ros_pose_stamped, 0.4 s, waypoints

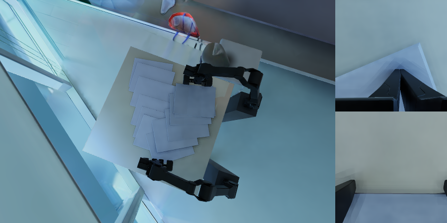R 391 -293 12, 1 -1 -100, -97 -23 -1, 86. L 466 287 14, 2 1 -100, 97 22 3, 0. Camera 470 81 1070, 4 -12 -99, -95 -32 0
right_pose: {position: {x: 0.3908, y: -0.2928, z: 0.0124}, orientation: {x: 0.784, y: -0.620, z: 0.006, w: 0.001}}
right_gripper: {position: 0.0860}
left_pose: {position: {x: 0.4661, y: 0.2866, z: 0.0141}, orientation: {x: 0.623, y: 0.782, z: 0.012, w: 0.005}}
left_gripper: {position: 0.0000}

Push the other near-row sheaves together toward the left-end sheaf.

right_pose: {position: {x: 0.3868, y: -0.2770, z: 0.0099}, orientation: {x: 0.783, y: -0.622, z: 0.000, w: -0.005}}
left_pose: {position: {x: 0.4718, y: 0.2742, z: 0.0115}, orientation: {x: 0.623, y: 0.782, z: 0.004, w: 0.008}}
